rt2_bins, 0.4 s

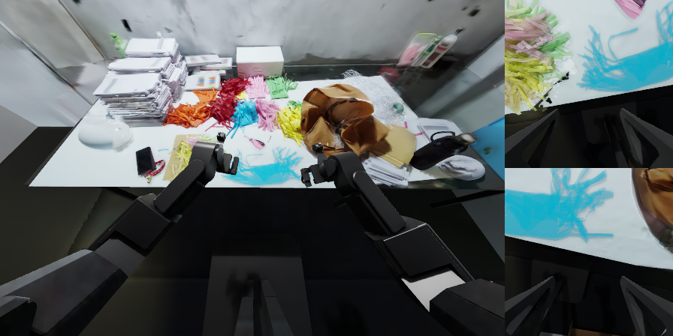R 460 -222 131, 20 4 -98, 23 -97 1, 99. L 501 150 144, 26 -5 -96, -17 -99 0, 99. Base. Camera 218 27 641, 49 0 -87, 0 -100 0

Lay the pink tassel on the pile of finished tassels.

0 128 128 128 128 128 128 1 128 128 128 128 128 128 2 144 127 128
